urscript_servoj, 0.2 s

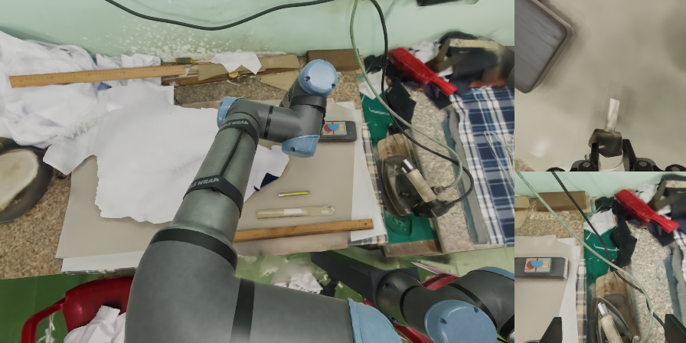R joints -73 -53 -112 -78 81 16, 370 -378 420, 48 -2 -87, -3 -100 0, 88. L joints -107 -119 -97 -47 98 128, 600 21 55, 15 9 -98, -58 82 -1, 24. Camera 291 159 748, 20 -6 -98, -9 -100 4
servoj([-1.2735, -0.9229, -1.9470, -1.3592, 1.4114, 0.2805]) # right
rq_move(0) # right
servoj([-1.8645, -2.0805, -1.6859, -0.8235, 1.7027, 2.2364]) # left
rq_move(185) # left

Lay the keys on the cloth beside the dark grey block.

servoj([-1.9126, -2.0949, -1.7774, -0.7174, 1.7029, 2.2345]) # left
rq_move(255) # left
